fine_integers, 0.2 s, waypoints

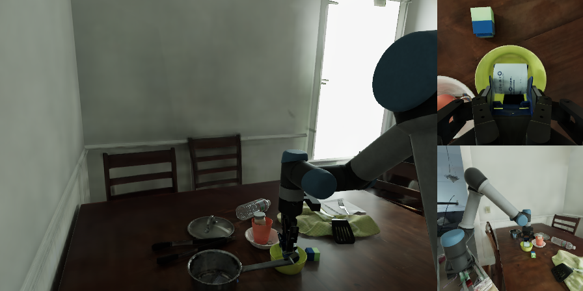R 514 -212 92, 0 0 -100, -61 79 0, 50. Camera 196 566 593, 60 -77 -22, -78 -62 2
51394,-21238,9164,10193,-29686,-65,5029

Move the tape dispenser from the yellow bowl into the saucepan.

51479,-21321,10826,10193,-29719,6,1055
